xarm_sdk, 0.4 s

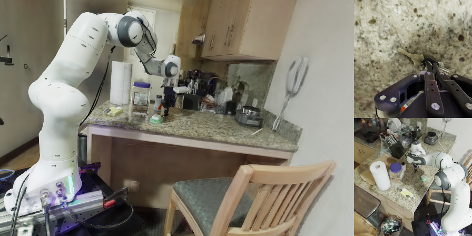R 656 130 29, 1 0 -100, -98 -18 -1, 4. Camera -200 -662 349, 74 60 -29, 66 -74 16
arm.set_servo_cartesian([655.9, 130.4, 29.1, -179.6, 0.0, -79.8])
arm.set_gripper_position(42)

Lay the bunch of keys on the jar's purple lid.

arm.set_servo_cartesian([651.3, 157.6, 128.6, -180.3, 0.0, -90.6])
arm.set_gripper_position(2)
